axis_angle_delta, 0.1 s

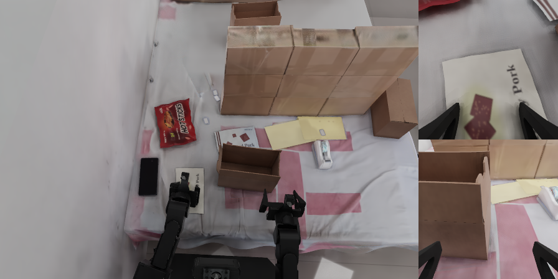R 372 -221 135, 94 2 -34, 1 -100 -2, 99. L 417 112 19, 71 -10 -69, -13 -99 0, 65. Camera 69 13 1188, 43 2 -90, 5 -100 0

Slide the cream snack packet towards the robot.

left position: -5.7 -1.7 -0.7; rotation: -0.01 0.56 -0.83 2.8; gripper: 6.5
